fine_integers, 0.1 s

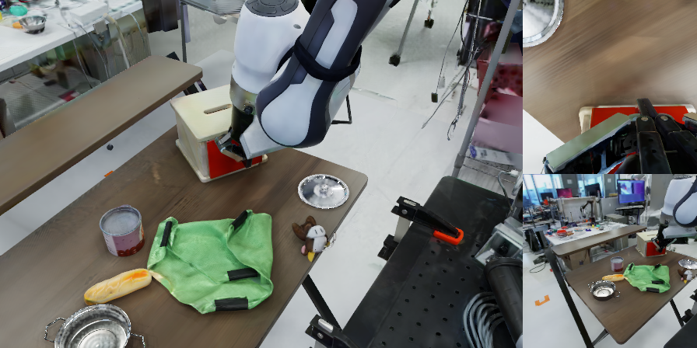R 658 -94 58, 24 -13 -96, 42 91 -2, 0. Camera 208 438 610, 47 -60 -64, -79 -61 0
65810,-9439,5789,6131,28055,-1111,38

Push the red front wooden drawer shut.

66652,-9625,5608,6088,28202,-813,0
